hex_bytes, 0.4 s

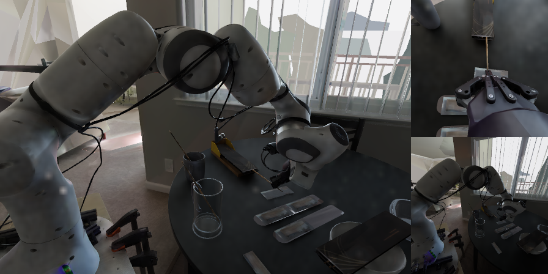R 266 514 752, -26 82 52, 90 0 45, 5. Camera 562, 0 39 92, 100 -1 0

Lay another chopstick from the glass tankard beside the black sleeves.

70580378B7FF6EA80DBC2
